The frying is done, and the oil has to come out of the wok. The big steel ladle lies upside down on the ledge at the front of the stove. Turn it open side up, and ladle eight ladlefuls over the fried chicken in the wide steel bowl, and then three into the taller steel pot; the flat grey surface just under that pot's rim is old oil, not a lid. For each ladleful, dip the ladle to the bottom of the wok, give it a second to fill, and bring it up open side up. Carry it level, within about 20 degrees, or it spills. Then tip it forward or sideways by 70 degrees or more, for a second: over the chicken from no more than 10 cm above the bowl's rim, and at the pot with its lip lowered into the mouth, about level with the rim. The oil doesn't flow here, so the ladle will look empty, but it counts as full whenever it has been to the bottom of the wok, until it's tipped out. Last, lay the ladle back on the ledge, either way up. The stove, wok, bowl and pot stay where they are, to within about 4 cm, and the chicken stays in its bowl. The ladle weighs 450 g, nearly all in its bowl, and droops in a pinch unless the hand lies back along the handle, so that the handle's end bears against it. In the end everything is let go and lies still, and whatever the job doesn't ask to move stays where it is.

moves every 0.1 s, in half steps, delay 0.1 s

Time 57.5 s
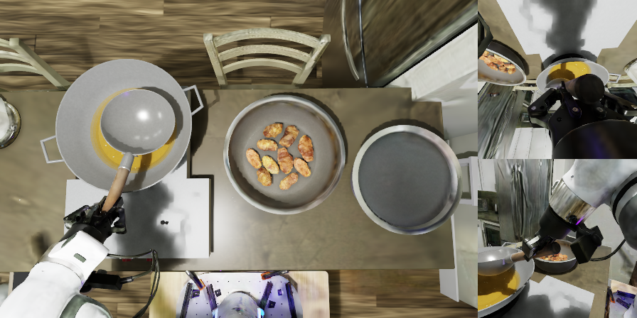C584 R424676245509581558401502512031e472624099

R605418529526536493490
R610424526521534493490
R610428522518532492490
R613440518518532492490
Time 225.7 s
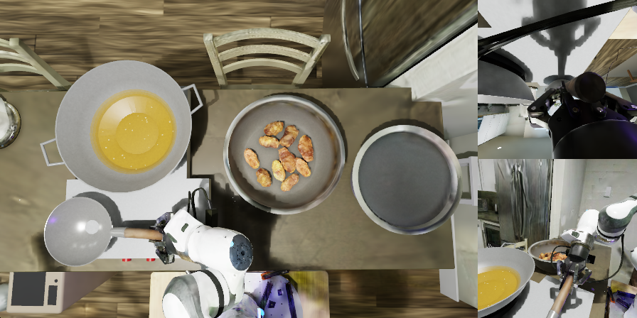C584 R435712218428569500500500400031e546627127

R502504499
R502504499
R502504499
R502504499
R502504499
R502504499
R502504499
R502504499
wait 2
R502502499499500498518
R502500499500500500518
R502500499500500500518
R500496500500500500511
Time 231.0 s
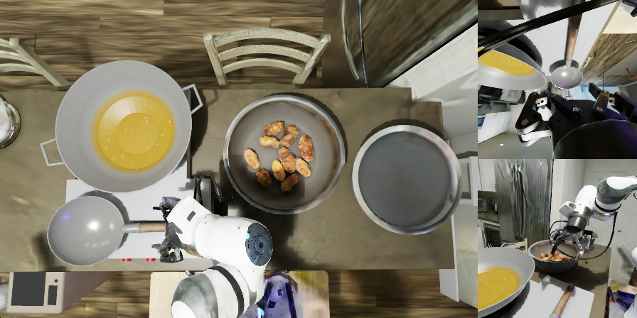C584 R443687227428569500500500400088e545628121

hold
hold
hold
hold
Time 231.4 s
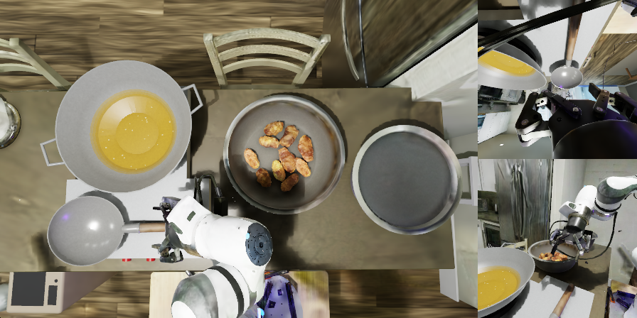C584 R443687227428569500500500400088e545628121

hold
hold
hold
hold
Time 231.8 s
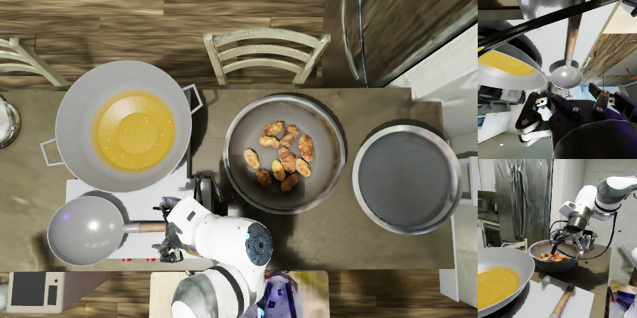C584 R443687227428569500500500400088e545628121

done
